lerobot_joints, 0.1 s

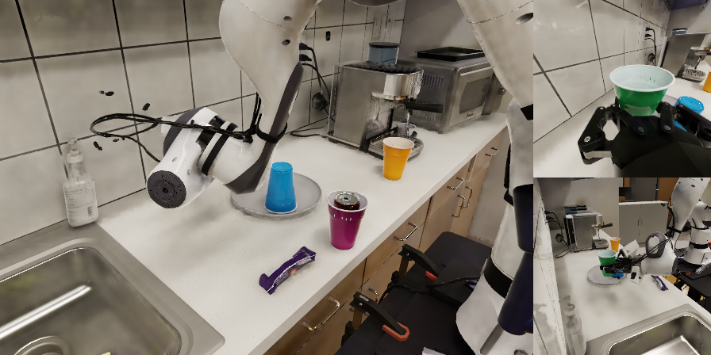R joints 36 38 -17 -112 -90 118 -34, 676 24 292, 60 -77 -23, -79 -61 -1, 72. Camera 5 545 654, 61 -65 -46, -73 -69 0
{"j1.pos": 36.2, "j2.pos": 38.2, "j3.pos": -16.9, "j4.pos": -111.7, "j5.pos": -90.4, "j6.pos": 117.8, "j7.pos": -33.8, "grip.pos": 83}

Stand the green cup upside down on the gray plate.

{"j1.pos": 33.4, "j2.pos": 43.5, "j3.pos": -16.7, "j4.pos": -103.0, "j5.pos": -79.1, "j6.pos": 112.0, "j7.pos": -38.8, "grip.pos": 84}
